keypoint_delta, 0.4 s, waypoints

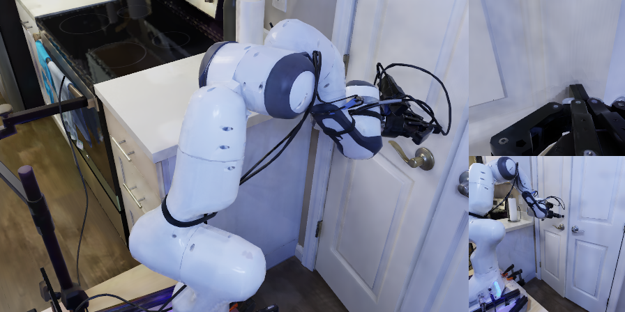R 529 729 1023, 97 21 10, 9 4 -99, 0. Camera 877, 0 63 78, 100 0 0

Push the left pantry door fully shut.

R527506514497507502498507511
